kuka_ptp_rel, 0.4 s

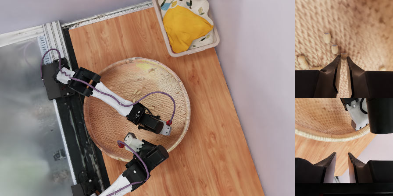R joints 22 87 85 -63 -14 -106, 338 -162 224, 28 38 -88, 69 56 46, 23. L joints -46 125 94 -33 -6 -10, 341 -36 29, 35 -23 -91, -56 -83 0, 12. Camera 282 -125 1493, 6 14 -99, 96 -28 2

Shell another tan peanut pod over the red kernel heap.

R: GRIP(23.0)
L: PTP_REL {A1 -0.03, A2 -0.29, A3 -0.71, A4 0.78, A5 -0.06, A6 0.18}
L: GRIP(8.4)
